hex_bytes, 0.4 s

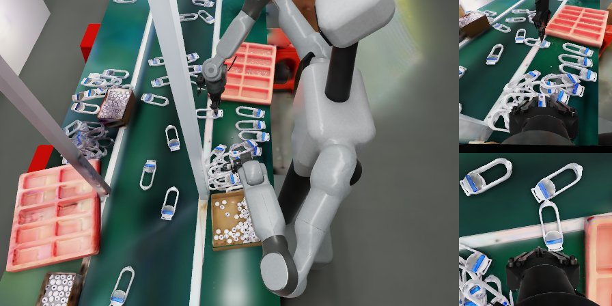R -62 1209 937, 1 100 0, 16 0 99, 3. L 32 1169 641, -20 76 62, 95 0 31, 17. Camera 1272, 0 86 51, 100 0 0

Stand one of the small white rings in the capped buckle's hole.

A5A7C37B3800800800FFF9FC90B9C179F804862F70
